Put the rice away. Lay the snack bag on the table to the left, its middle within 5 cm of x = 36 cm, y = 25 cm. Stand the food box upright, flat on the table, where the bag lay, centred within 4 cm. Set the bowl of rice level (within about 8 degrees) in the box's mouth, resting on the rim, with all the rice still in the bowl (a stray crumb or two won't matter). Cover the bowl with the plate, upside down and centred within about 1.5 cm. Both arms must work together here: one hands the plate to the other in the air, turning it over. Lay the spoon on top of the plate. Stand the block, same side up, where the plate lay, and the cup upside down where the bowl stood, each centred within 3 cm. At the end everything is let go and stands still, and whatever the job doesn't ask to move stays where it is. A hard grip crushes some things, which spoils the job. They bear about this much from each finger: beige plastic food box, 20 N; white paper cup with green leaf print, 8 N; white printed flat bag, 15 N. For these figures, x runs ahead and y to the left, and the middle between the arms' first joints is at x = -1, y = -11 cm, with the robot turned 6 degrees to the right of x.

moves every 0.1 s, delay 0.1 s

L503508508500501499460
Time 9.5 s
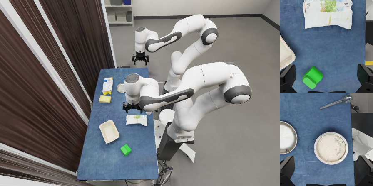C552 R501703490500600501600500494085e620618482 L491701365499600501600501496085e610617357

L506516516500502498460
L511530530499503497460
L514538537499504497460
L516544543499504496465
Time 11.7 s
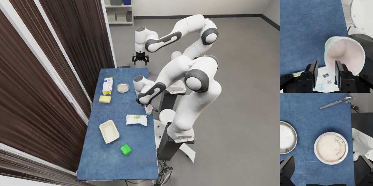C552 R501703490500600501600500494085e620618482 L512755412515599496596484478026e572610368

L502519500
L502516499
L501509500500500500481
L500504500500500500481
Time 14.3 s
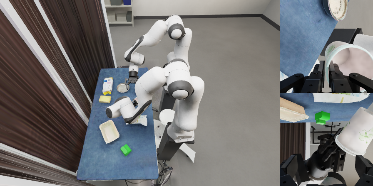C552 R482725433496529404600499495078e561613485 L491738407546555570533417545006e545615361

R496501496497501501500 L479495497519471491500
R498501499 L481496497518472493500
L484496499515477495500
L487496499513482497500
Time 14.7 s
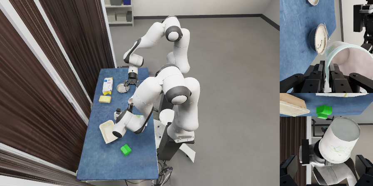C552 R481726432495526404600500495078e557614483 L483736405517530594507405529006e539618356

L490497499509488498500
L493499499506492498500
L497500500502496499500
L498499501
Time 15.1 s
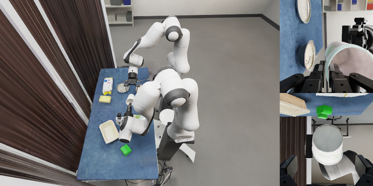C552 R481726432495526404600500494078e557614483 L480735405506521598500402521006e537619354

hold
hold
hold
hold
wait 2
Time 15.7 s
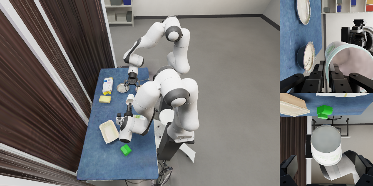C552 R481726432494526404600500494078e557614483 L480735405505521598500402521006e537619354

R500502490499499500500
R499505481499498500500
R498509471
R496511468
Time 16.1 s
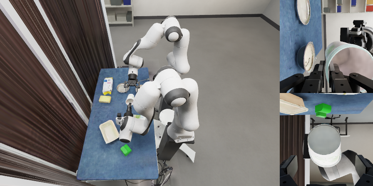C552 R482727425496525403600500496078e555614481 L480735405505521598501402521006e537619354

R497508472
R498507478
R497505486
R498505489
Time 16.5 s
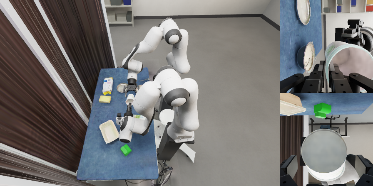C552 R481730415496525403600500496078e553616477 L480735405505521598501402521006e537619354

R499503493500499500481
R499502497500499500481
R498501500500500500484
R499501500500500499493
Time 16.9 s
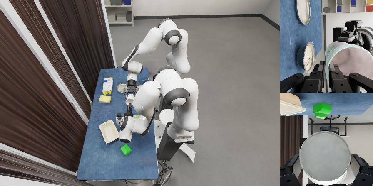C552 R481730414496525403600500496059e552616475 L480735405505521598501402521007e537619354

hold
hold
L500500500500501500518
L500500499500500500518
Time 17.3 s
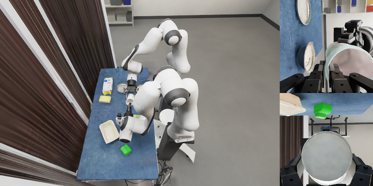C552 R481730414496525403600500496059e552616475 L480735405505521598501402521008e537619354

L500500499500500500514
hold
hold
hold
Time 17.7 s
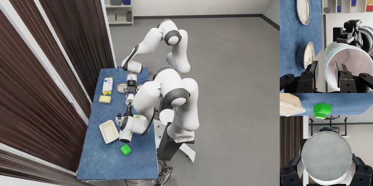C552 R481731414497525403600499496059e552616476 L480735404505521598501402521025e538619354

hold
R501500512 L500498489
R502500523 L499496479
R504501543507501500500 L499495474499501503538
R506503552514501500500 L500497477497503505538
R508503556522502499500 L503505489492505511534
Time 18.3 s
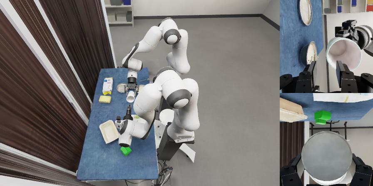C552 R481733429496536407600500495059e557614481 L480734395506523597505403523038e540618353

R510506556526503499500 L505512496487506517525
R511509557529503498500 L508517500483508522516
R511508557528502498500 L509518501481510524507
R509508558528502497500 L508519498481512524500
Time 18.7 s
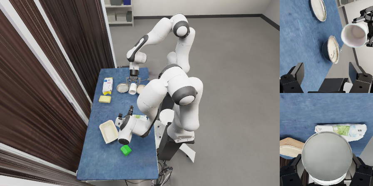C552 R485736454494569428600500491059e573610490 L482740394506547588538417541063e547615355

R510508558528503497500 L508520498481514524500
R511508558528503497500 L508520498480516523500
R511507559527503497500 L508520499480517522500
R510508560528502496500 L509519499480519519500
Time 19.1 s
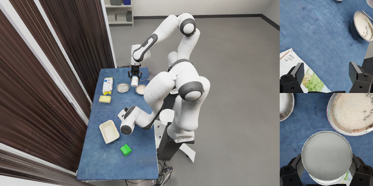C552 R489740479495592462599500487059e583610492 L485748393504572569573450547063e556612359

R509508559528502496500 L509520497480520518500
R509507558529503496500 L507518497481520516500
R509507559529503496500 L506516498483519514500
R508508560529503496500 L506513498486516510500
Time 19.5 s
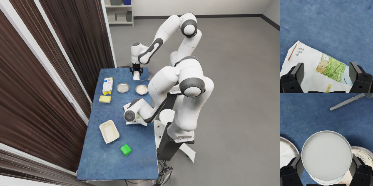C552 R493743504501600502599499483059e584609489 L488756392502589546594482530063e560611363

R507508560528503496500 L504510498488513508500
R506507557527502496500 L503507498492509506500
R506506554525502495500 L502505499495505504500
R504505543521502496500 L501503499498502501500
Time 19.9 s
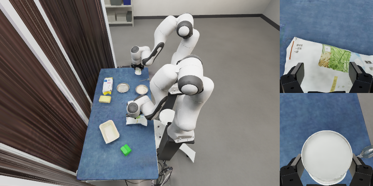C552 R496745525508593535598499480059e578609487 L489759391499594535598494519063e561611365

R502505535517502497500
R501503522511501498500
R501501515507500499500
R500500506
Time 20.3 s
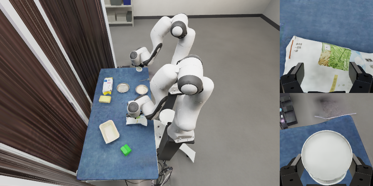C552 R498747539513582555597499477059e570611489 L489759391499594534598495518063e561611365

hold
hold
hold
hold
hold
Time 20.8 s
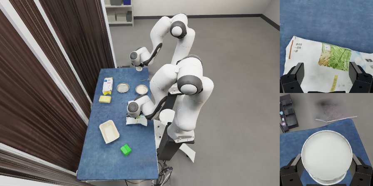C552 R498747539513582556597500478059e570611490 L489759391499594534598494518063e560611365

hold
hold
hold
L500511500
L500522499
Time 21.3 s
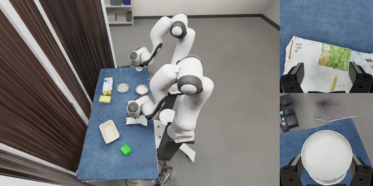C552 R498747539513582556597500478059e569611490 L489760391500594534598494518063e557612366

L499528499
L498524500500499501500
L499514497500501502500
L503510493500503501500
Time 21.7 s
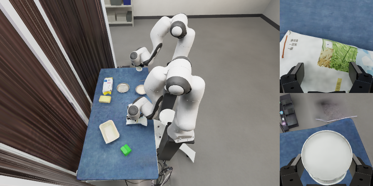C552 R498747539513582556597500478059e569611490 L489769390500594533598494518063e548614367

L509505480500509500500
L515503467500515500500
L518502457500518499500
L516499457500520500500
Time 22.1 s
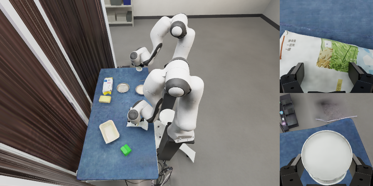C552 R498747539513582556597500478059e569611490 L494772379506594533600495498063e547614364

L512499458500520500500
L510499456500519500500
L506499456500520500500
L503499456500520500500
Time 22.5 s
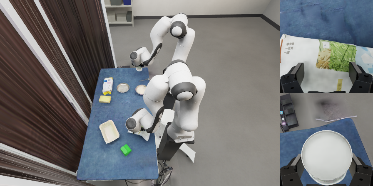C552 R498747539513582556597500478059e569611490 L498771362515594530595495468063e547614358

L498500457500519499500
L496501456500519499500
L493500461500518500500
L493500466500516500500
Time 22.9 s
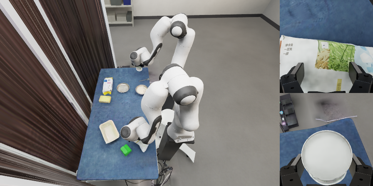C552 R498747539513582556597500478059e569611490 L497771346522594525584495445063e545615354

L495500477500511500500
L496500484500507500500
L499500494500503500500
hold
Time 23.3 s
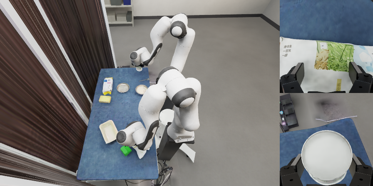C552 R498747539513582556597500478059e569611490 L495771337525594521575495434063e542617352

hold
hold
L501488503
L502477505
L499465507500496500471
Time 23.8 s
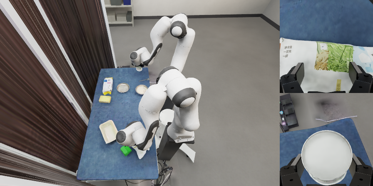C552 R498747539513582556597500478059e569611490 L495767338526594521575494434063e546615352

L498463507499491500471
L491475503499480499476
L486486500498472498485
L481493497499467498495
